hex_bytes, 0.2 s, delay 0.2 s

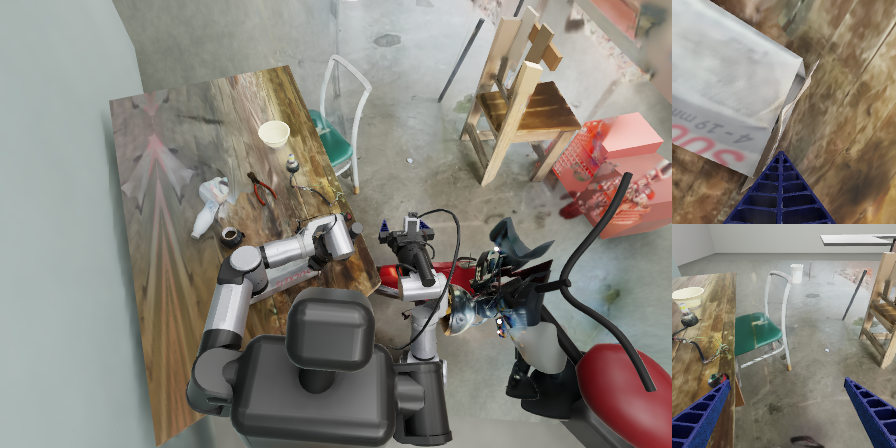R 227 994 640, -8 25 96, 100 0 9, 103. L -42 1164 570, -25 95 20, 61 0 79, 0. Camera 1185, 1 85 53, 100 -2 0

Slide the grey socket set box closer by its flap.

8008008008008008000007C76EF7F58848016C2FFF
